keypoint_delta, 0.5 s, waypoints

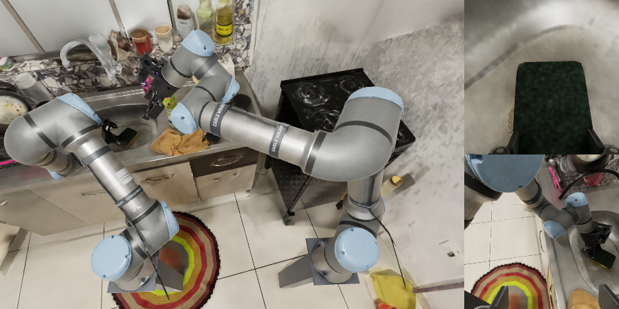R -278 627 560, -66 75 -6, -9 1 100, 88. L -584 1133 776, 28 85 45, 86 -1 -51, 66. Camera 1039, 1 85 52, 100 -2 0

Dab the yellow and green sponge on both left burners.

R500500500500500500500500500 L501472498464500520533499479
